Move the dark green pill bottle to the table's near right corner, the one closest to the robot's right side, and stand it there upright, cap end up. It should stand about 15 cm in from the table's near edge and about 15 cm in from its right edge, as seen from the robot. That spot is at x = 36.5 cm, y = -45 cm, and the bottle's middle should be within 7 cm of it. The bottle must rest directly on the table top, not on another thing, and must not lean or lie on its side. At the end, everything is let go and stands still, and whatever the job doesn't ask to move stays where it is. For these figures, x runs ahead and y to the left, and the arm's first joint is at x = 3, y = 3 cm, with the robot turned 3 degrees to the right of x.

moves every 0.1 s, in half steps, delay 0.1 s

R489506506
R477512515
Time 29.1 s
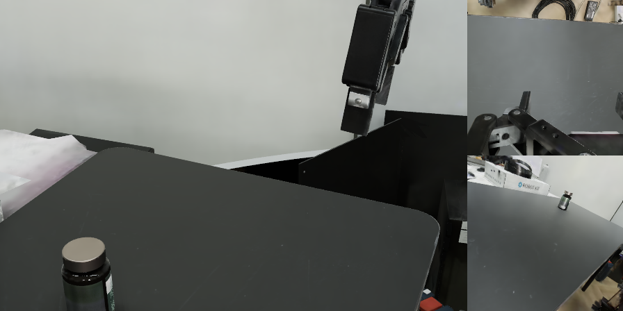C527 R530560379488599495463491407088e634495309

R444526534501500498500
R416538551
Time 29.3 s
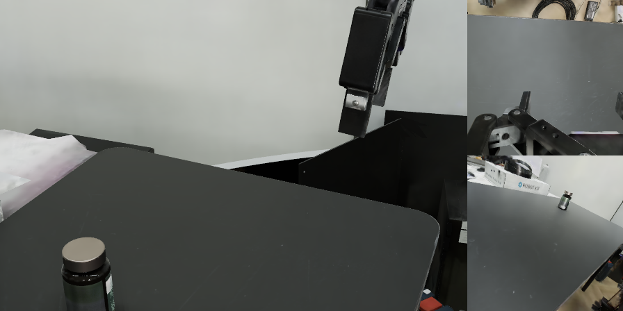C527 R529561380488599495463491407088e633494310

R385552569501500496500
R366560583500502494500
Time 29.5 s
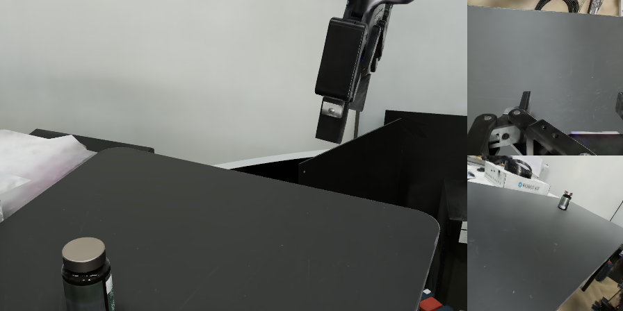C527 R524564383488599496464492407088e628491313

R352564592499502491500
R343566597497504490500
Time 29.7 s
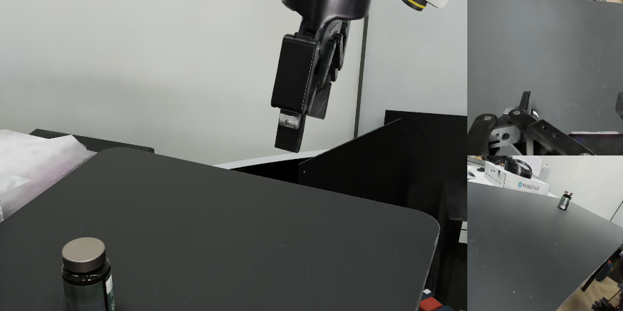C527 R515568388489599497465494407088e619485320

R340568600497504490500
R339568604499502491500
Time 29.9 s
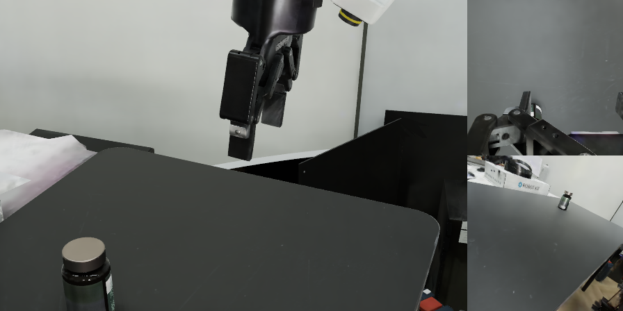C527 R505573393491600497464494407088e606480327

R341568605501502492500
R341568605500500494500
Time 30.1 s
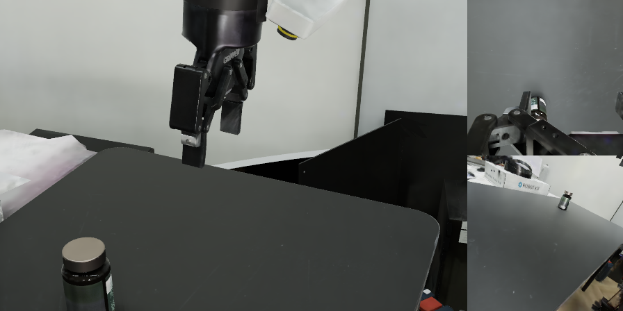C527 R494578400493600497463495407088e592477333

R343572604502500494500
R343576604
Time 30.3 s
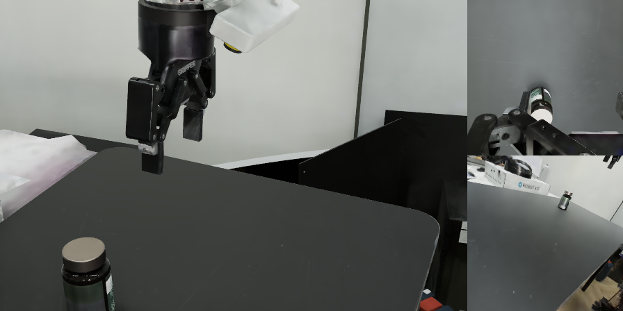C527 R484584406495600498462496408088e578478339

R348588602502498494500
R352598597502498494500
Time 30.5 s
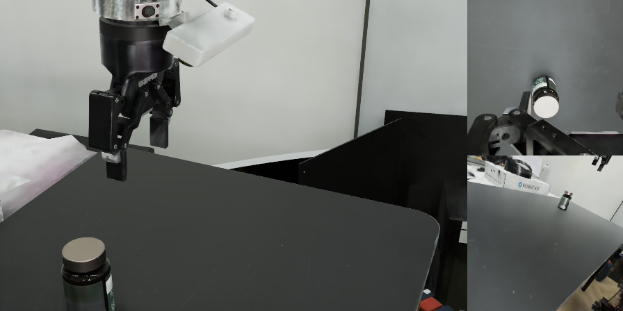C527 R474589412496600498462497408088e565481344

R370608584
R388614572501498496500
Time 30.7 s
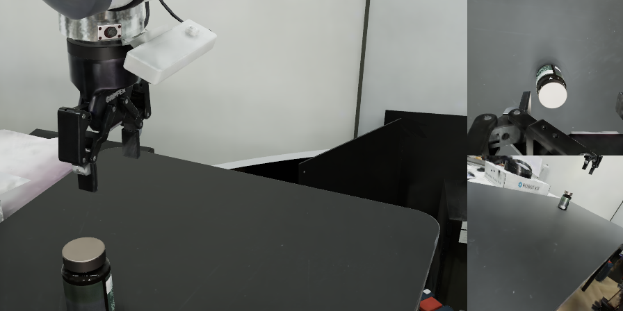C527 R467594417498600499462498408088e555485347

R419606552
R444596538502498501500
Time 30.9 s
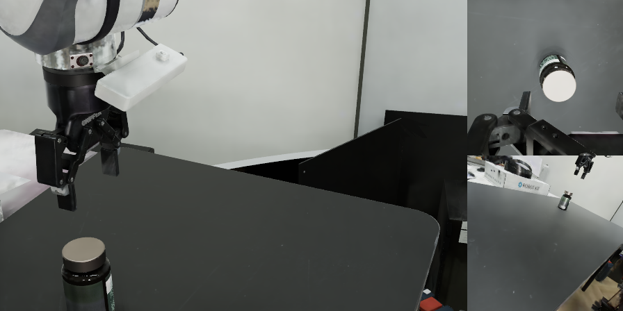C527 R458606422500600499462500407088e543493352

R464568527
R476544518
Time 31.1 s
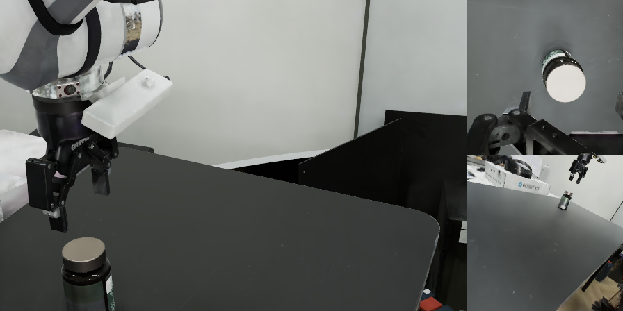C527 R455612424502600500462501407088e538497354

R480518512
R484500509
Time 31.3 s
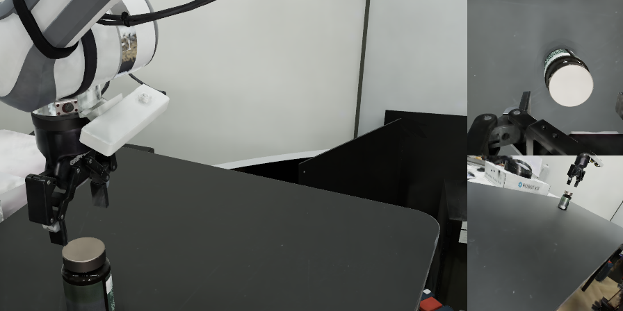C527 R454618425502600501462502407088e535500355

R484494507
R484492507
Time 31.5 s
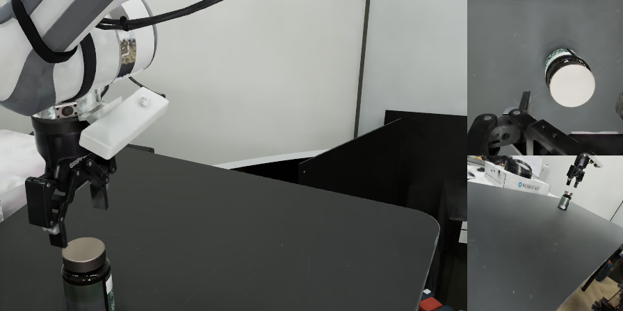C527 R454619426502600501462502407088e535500355

R487494506
R488496504
